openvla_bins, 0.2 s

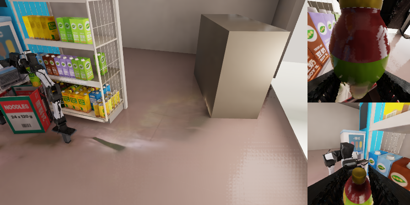R -1071 -365 1529, -70 -44 56, 71 -37 60, 49. L -1076 -277 1589, 90 39 -17, -36 48 -80, 68. Camera 1074, 0 -85 -53

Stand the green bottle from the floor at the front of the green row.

128 128 128 128 128 128 133 128 128 128 128 128 128 73
